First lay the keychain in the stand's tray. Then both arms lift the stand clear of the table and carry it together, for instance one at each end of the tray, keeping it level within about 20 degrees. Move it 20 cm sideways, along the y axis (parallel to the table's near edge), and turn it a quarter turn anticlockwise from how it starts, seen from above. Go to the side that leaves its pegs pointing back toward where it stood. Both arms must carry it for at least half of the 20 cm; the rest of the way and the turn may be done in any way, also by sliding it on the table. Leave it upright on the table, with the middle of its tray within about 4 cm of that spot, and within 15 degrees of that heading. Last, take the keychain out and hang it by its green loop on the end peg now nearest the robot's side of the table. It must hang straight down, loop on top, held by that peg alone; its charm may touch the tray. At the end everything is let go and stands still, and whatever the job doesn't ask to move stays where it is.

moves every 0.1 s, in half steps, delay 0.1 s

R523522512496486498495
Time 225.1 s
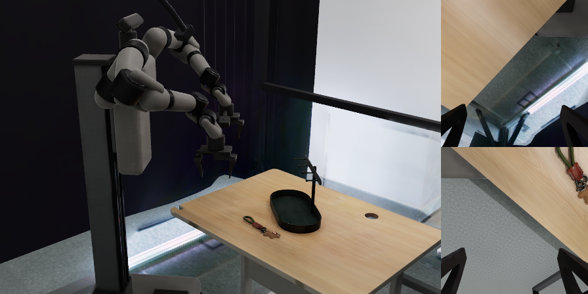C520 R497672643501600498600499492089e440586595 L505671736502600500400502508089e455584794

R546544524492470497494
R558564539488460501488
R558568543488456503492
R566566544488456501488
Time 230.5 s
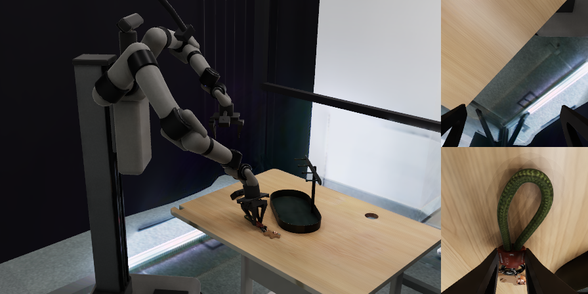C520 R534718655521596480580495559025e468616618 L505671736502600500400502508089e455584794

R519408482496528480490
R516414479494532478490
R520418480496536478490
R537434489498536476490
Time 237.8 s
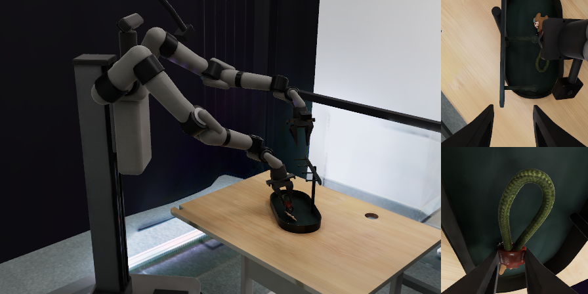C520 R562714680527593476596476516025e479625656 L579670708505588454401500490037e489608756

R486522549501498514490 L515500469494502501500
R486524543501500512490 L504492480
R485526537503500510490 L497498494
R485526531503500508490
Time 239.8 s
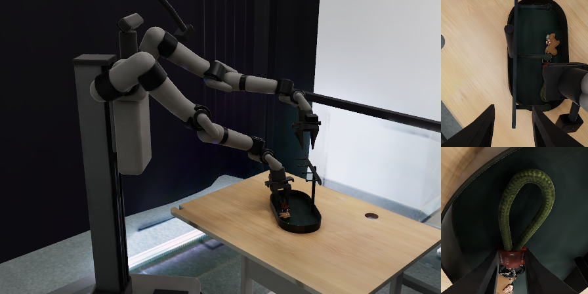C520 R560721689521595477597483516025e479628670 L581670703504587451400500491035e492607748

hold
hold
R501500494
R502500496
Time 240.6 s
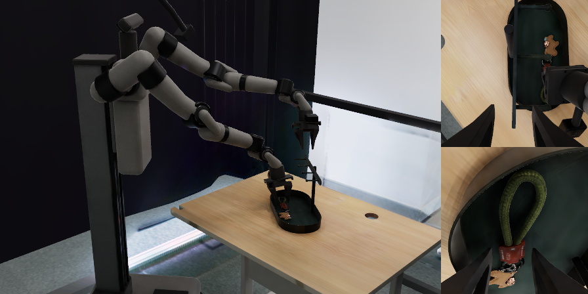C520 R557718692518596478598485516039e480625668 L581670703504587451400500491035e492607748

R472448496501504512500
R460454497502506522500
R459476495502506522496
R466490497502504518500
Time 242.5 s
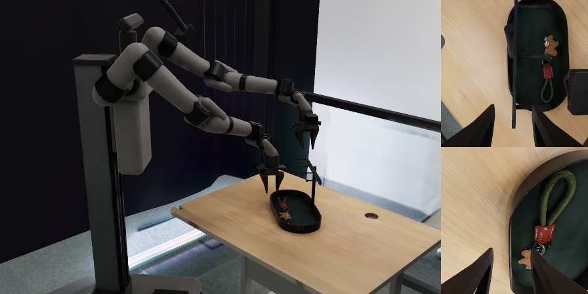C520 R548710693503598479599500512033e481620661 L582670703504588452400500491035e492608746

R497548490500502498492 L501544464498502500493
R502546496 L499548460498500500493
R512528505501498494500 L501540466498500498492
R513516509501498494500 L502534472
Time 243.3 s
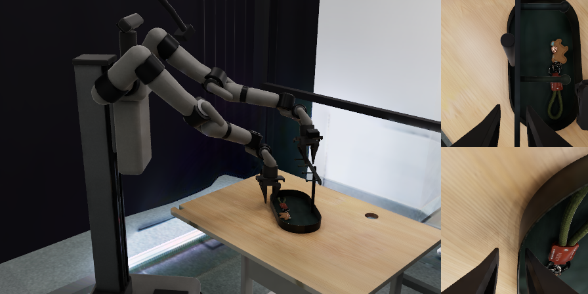C520 R546719690499598478599503510025e480622666 L583682696505587452400501492025e493612735

R512500503501498492500 L498502496
R510500503501498492500
R506502501
hold
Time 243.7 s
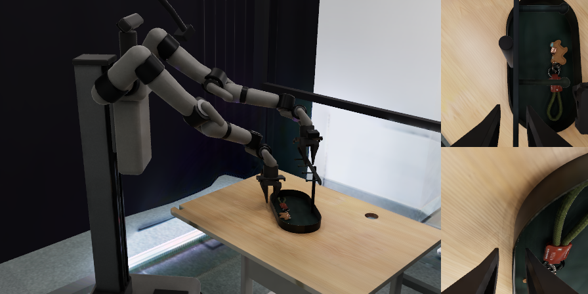C520 R548719691502598479599500511025e480623666 L582682695505587451400501492025e493612735

hold
hold
hold
hold
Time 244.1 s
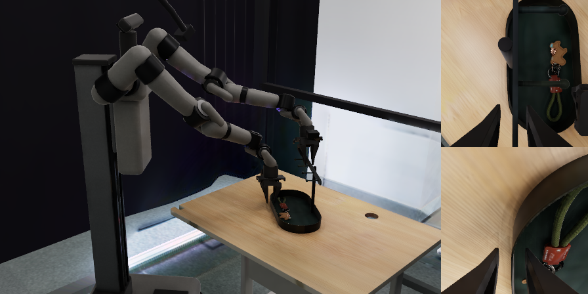C520 R548719691503598479599500511025e480623666 L582682695504587451400501492025e493612735

R500498502500500500475 L498502500500500502476
R500500500500500500475 L498502500500500502476
R500500500500500500489 L500500500500500500488
hold
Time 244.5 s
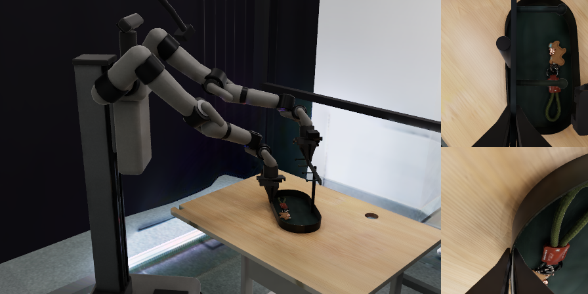C520 R548719691503598479599499512003e480623666 L582682695504587451400500492005e493612734

hold
hold
R500484500 L500486500
R500468500 L500470500
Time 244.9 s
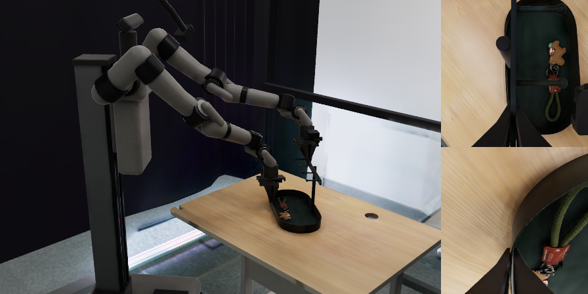C520 R547719691503598479599499511003e480622664 L581682695503587451400500493005e493611735

R500460498 L502460504
R506452497 L509452507
R510458499 L510456505
R510466499 L508466503
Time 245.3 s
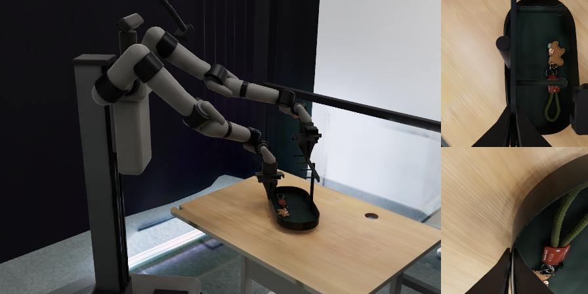C520 R547713691503598480599499510003e481621660 L581676694503587451400500493005e493608738

R504478500 L506482503
R502486500 L504488502
R504488500 L504490502
R502488500 L504492504
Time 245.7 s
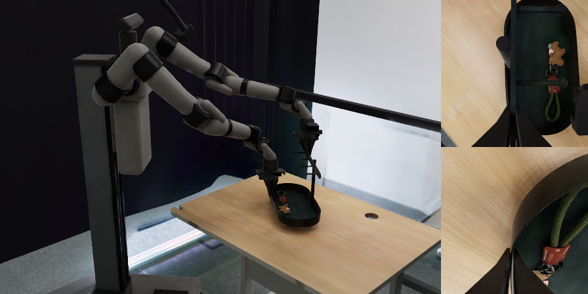C520 R547712691503598480599499511003e481621659 L581675694503587451400500493005e493607738

R504488500 L504490502
R504488502 L504490502
R504490500 L504492502
R504494498 L502494502
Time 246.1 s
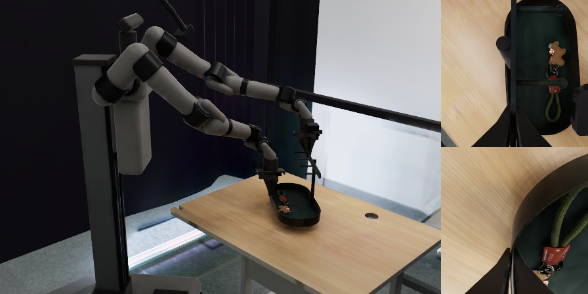C520 R547712691502598479599500511003e481620659 L581675694503587451400500493005e493607739

R502496500
hold
hold
hold
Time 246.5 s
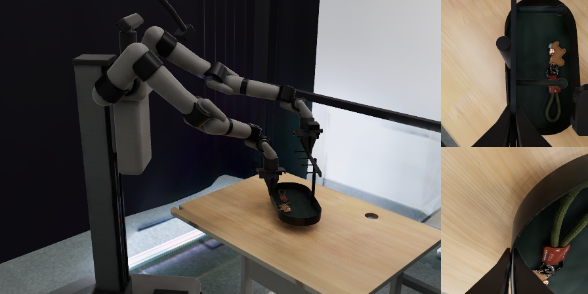C520 R547711690502598479599500511003e481620657 L582674694503587451400500493005e492607744

R477500508500486500498 L476500524500486500496
R455500516500474500498 L450502548500474500496
R440504525502466502498 L432504574500464500496
R436502532504462502498 L429504582500462500496
R440502523502462502498 L424506579500462500496
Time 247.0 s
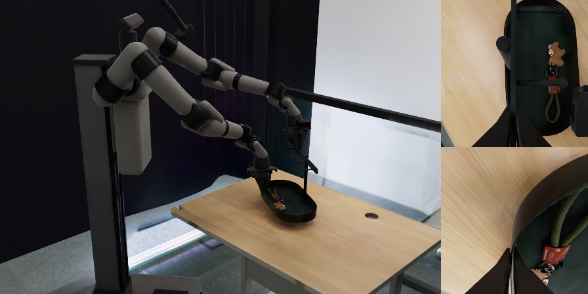C520 R537711695507598479595500532003e480620650 L569674706514587453404499471005e485608763

R445502519502464500498 L426506573500462500496
R447504517502464500498 L426506569500462500496
R451502518502462498498 L424506569500460500496
R458502522504460496498 L423504567502460498496
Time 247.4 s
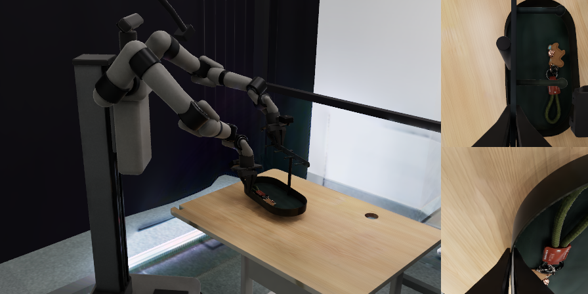C520 R524711698510598480583503556003e479618643 L553675717525587457415498447005e473610781

R460502524506462495498 L425504565502462498496
R460502524506462497498 L425506563502462500496
R462504525504462498498 L423508563502462500496
R472508524504470498498 L437514556502468500496
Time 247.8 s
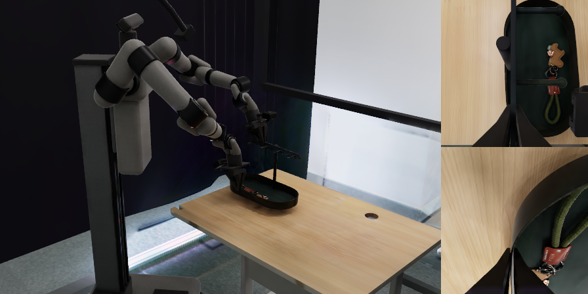C520 R515711702514598484565503576003e478616641 L538675728535587465432498426005e461610793

R480514522502476500498 L450522548500474502496
R488520519500486500498 L473530538498484502496
R496526518500494500498 L491534535498492502496
R501522514500498500498 L502528524
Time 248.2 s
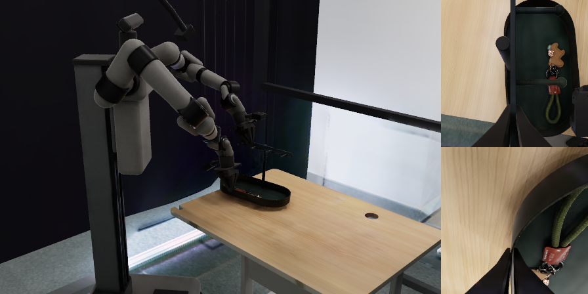C520 R510715705515598483556506583003e478616642 L530679734538587467441495419005e454607797

R501518510 L501522516498498502496
R503510506 L503510512498498500514e500492500
R505506506 L503506508500500500508e500490500
R504506504 L505504508502498500506
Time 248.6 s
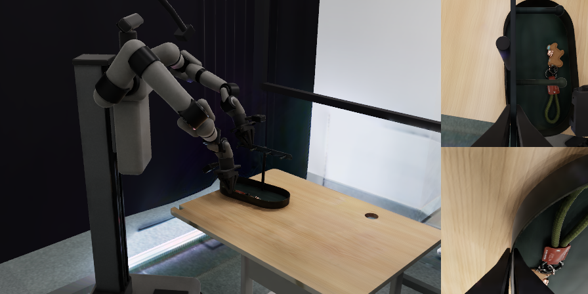C520 R510717706514597483555507583003e478617644 L530682736536587466441493420013e453606798

R505504506 L506500505
R505504506 L505504506
R505504506 L503506506
R505502506 L501502506500498500515
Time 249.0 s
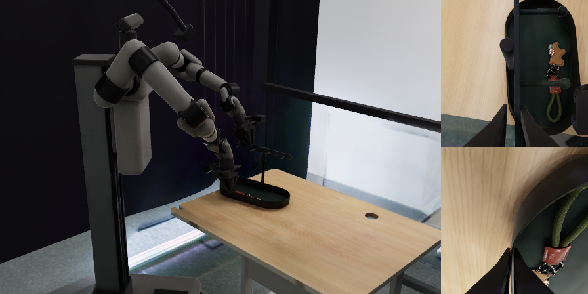C520 R510717706514597483555507583003e478618644 L530681736537587467441494419013e453605798

R505500506 L501498506500500498515
R505498506 L495480508500500498517
R505498506 L483466514500500500509
R504498502502496500498 L474448522500506500509
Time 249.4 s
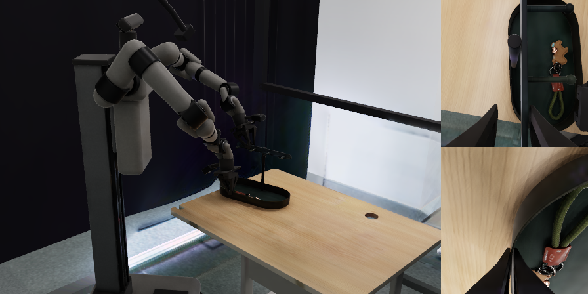C520 R510717706514598483555506583003e478617643 L528678739536587467441494419035e451598799

R504498498500490500498 L475436532500512498505
R507496487500478500498 L473444540502522498515
R508492481500468500498 L474456542502532498513
R512492471500460500498 L475468540502536500520
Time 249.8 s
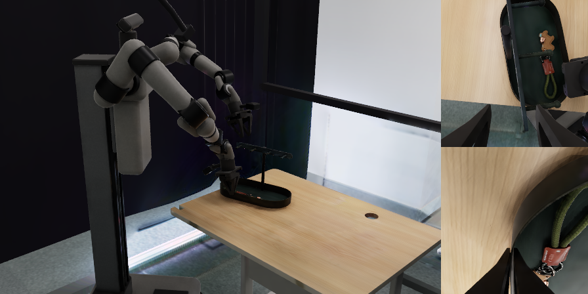C520 R512717703516598485545507589003e478615642 L523669745532586461430493429049e446585800

R510494473500456500498 L475472538502534500514
R512496475500454500498 L482480526502526498511
R510500477498454502498 L485488517502518500500
R516502475498454502498 L492494505500508500500
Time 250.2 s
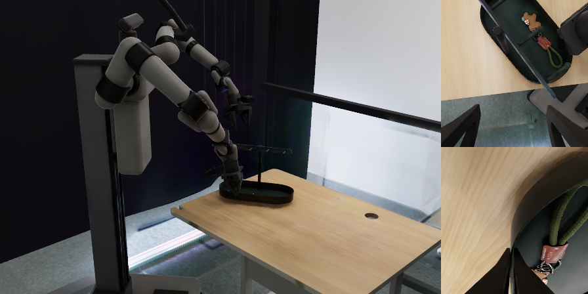C520 R516716698520598491515506599003e479609639 L520665751525587457419494442064e442574799

R520502472498456500498 L496498500
R512506479502464502498
R509510487504472502498
R501516492504484502498 L498498496
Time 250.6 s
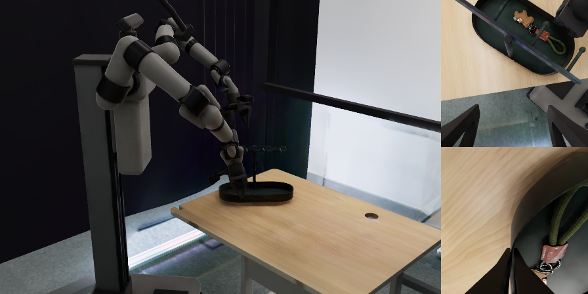C520 R522716693522597498490504599003e480606639 L520665751524587457418494443065e441573799

R492520499506492503498
R488518501504496504498 Le494508499
R484516503 Le494508501
R486512501 L512492495
